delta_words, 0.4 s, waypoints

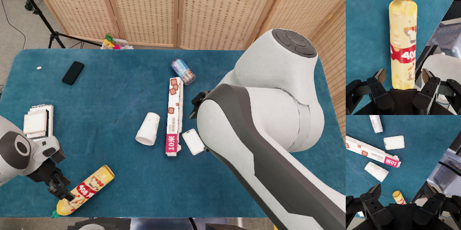R 79 561 173, -29 95 -11, 36 0 -93, 85. L -338 782 39, 38 82 -44, 54 -58 -61, 73. Camera 853, 1 93 37, 100 -1 0

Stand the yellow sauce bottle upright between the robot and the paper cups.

R right 0 L right 16 down 34 near 16 tipaway 0 open 1
